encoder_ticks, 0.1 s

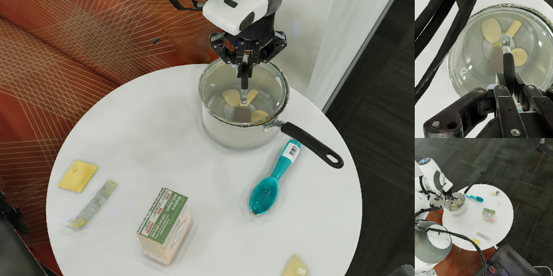R joints 4 50 -35 -78 28 118 93, 682 -254 160, -3 1 -100, 79 -62 -3, 15. Camera 253 -644 875, 34 39 -86, 75 -66 0
2098,2621,1652,1162,2364,3387,3107,15

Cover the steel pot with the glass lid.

2096,2625,1658,1149,2375,3419,3098,0
